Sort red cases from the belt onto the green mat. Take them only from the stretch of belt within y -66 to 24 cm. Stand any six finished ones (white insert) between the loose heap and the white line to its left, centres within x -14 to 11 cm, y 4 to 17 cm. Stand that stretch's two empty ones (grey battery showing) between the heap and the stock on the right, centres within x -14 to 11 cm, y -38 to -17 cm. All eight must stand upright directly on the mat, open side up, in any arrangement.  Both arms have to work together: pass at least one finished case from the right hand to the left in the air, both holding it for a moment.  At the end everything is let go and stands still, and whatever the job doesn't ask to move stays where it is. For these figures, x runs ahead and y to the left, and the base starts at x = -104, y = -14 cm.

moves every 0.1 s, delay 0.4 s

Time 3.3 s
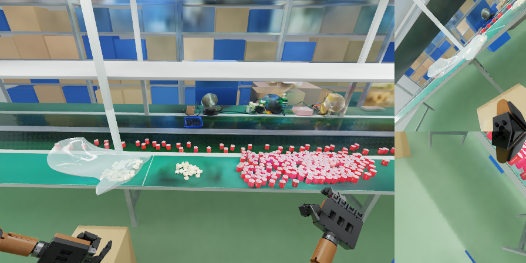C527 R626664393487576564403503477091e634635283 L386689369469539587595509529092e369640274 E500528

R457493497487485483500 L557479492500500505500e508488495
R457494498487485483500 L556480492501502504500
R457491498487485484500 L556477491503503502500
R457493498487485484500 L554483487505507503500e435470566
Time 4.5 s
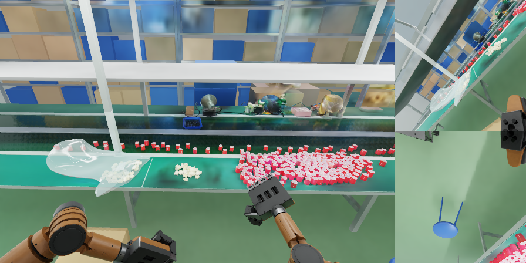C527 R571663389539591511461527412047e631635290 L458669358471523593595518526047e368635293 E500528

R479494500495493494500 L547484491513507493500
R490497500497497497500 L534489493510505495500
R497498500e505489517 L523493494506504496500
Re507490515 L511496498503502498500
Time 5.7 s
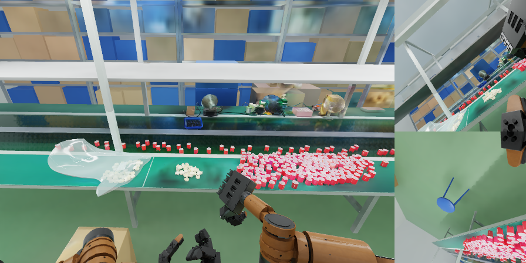C527 R550661388561579504490512401047e617625307 L496657351492492599600495508048e383637287 E500528

B520502500
B520503500
B521503500
B521504500
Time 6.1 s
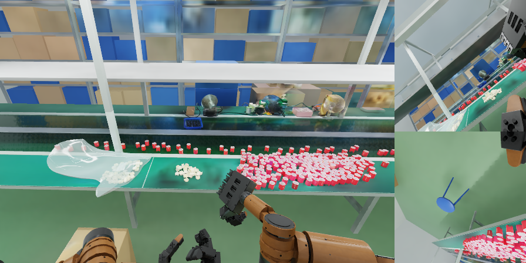C527 R550661388561579504490512401047e617625308 L496657352492492599600495508048e383637288 E500528

B521504500
B521504500
B521504500
B521504500
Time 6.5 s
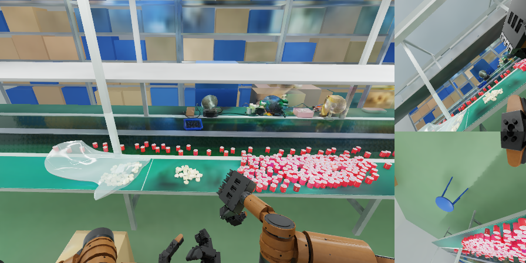C527 R546664389561579504491512401047e613628309 L492660352491492599599495509048e380640286 E500528

B521504500
B521503500
B520503500
B520503500
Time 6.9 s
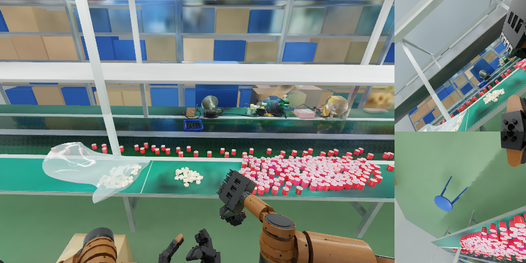C527 R547660392561579504491512401047e614624312 L493656355491492599600495508048e381636290 E500528

B520504500
B521504500
B521504500
B521504500
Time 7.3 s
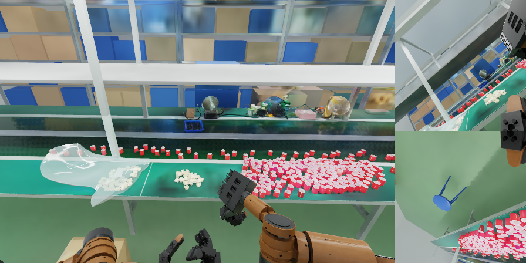C527 R546660388561579504491512401047e613625308 L492656351491492599600495508048e379637286 E500528

B521504500
B521504500
B521504500
B521503500
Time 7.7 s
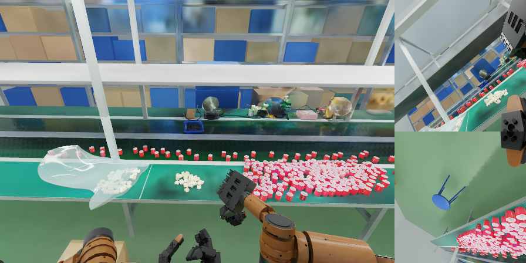C527 R550659391561579504491512401047e617623311 L496655354491492599600495508048e383635290 E500528

B521503500
B521503500
B521504500
B520504500
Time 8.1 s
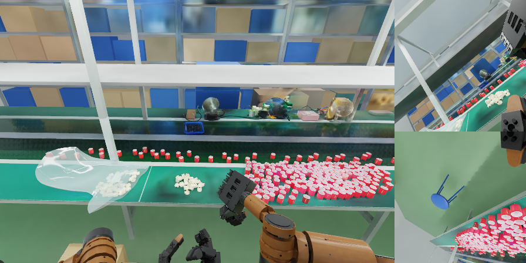C527 R547659391561579504491512401047e614623311 L494655354491492599600495508048e381636289 E500528

B520504500
B520504500
B521504500
B521504500
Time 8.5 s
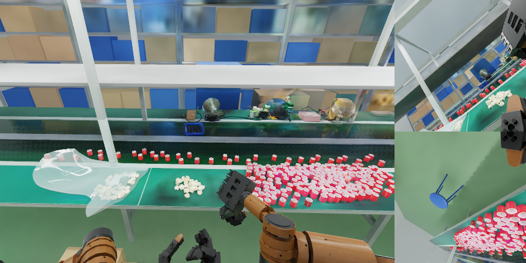C527 R547662393561579503490512401047e613627312 L492658356492492599600495507048e379639292 E500528

B521503500
B521503500
B521503500
B521504500
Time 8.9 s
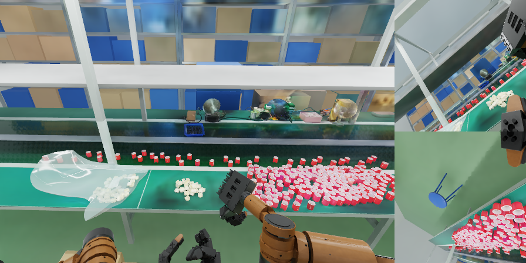C528 R548660391561579504491512401047e615625311 L494656354491492599599495509048e382637288 E500528

B521504500
B521504500
B521504500
B520504500
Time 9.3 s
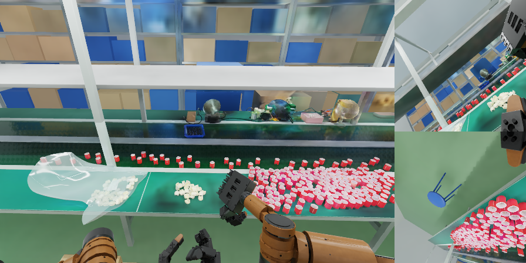C527 R552658392561579504492512401047e619623312 L498654354490492599599495509048e386635288 E500528

B520504500
B520504500
B521503500
B521503500
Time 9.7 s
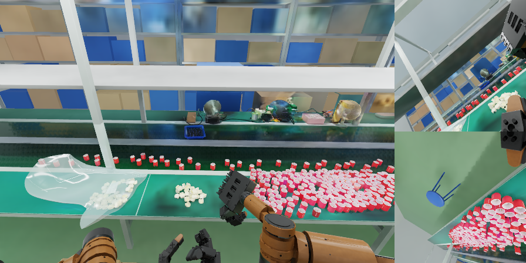C527 R548664393561579504490512401047e615628313 L494660356491492599600495508048e382640292 E500528

B521503500
B521504500
B521504500
B521504500
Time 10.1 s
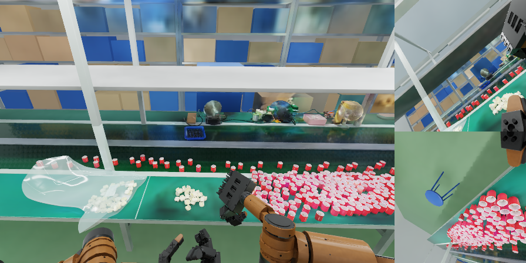C527 R552661392561579504491512401047e619625312 L498657355491492599600495508048e386637290 E500528

B521504500
B521504500
B520504500
B520503500
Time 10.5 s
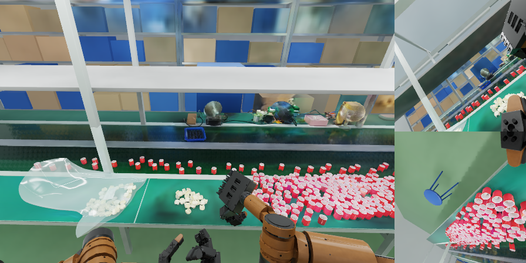C527 R550660391561579503489512401047e615625310 L495656355493492599600495507048e382637292 E500528

B520503500
B521503500
B521504500
B521504500
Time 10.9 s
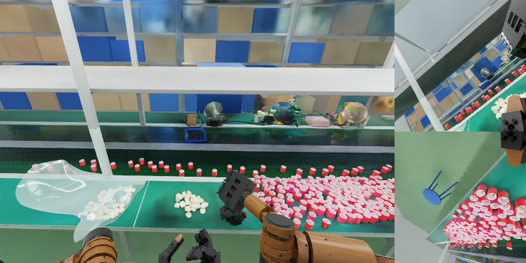C527 R550659393561579504491512401047e618624314 L496656356491492599599495509047e384636290 E500528

B521504500
B521504500
B521504500
B521504500
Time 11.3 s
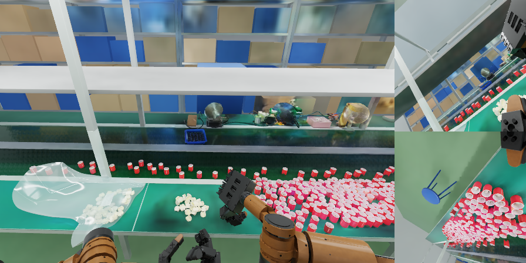C527 R547659390561579504490512401047e614623310 L493655353492492599600495508047e380635289 E500528

B521504500
B520503500
B520503500
B520503500
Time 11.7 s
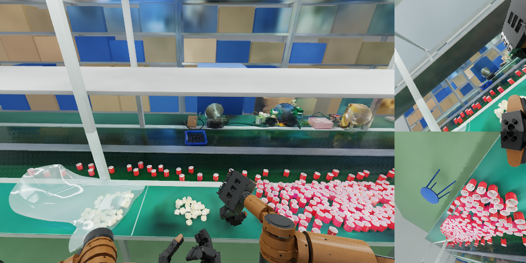C527 R547660389561579503490512401047e613625308 L493656353492492599600495507047e380637289 E500528

B521504500
B521504500
B521504500
B521504500
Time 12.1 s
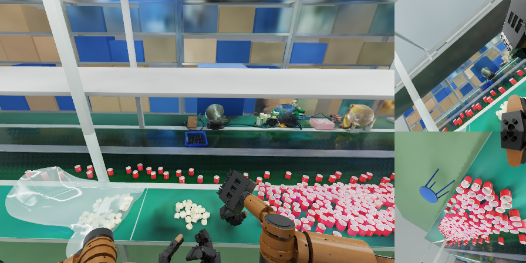C527 R549658391561579504491512401047e617623312 L496654354490492599599495509047e384635288 E500528

B521504500
B521504500
B521504500
B521503500
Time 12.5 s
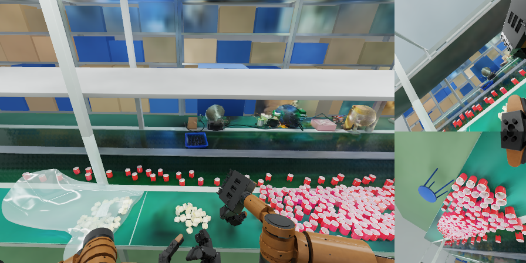C527 R546657389561579503489512401047e611621308 L491653353493492599600495507047e378633289 E500528

B521503500
B521503500
B521504500
B520504500
